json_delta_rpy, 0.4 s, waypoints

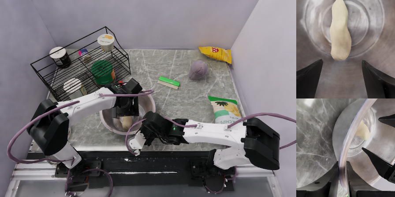R 169 12 101, 24 61 -76, 59 53 61, 15. L 235 94 89, 28 0 -96, 4 -100 2, 74. Camera -123 8 861, 51 -2 -86, -1 -100 2

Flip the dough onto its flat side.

{"right": {"position": {"x": -0.1, "y": 0.2, "z": 0.1}, "grip": 0.08}, "left": {"position": {"x": -2.6, "y": 1.3, "z": -8.2}, "rotation": {"roll": 1.1, "pitch": 1.7, "yaw": 0.0}}}
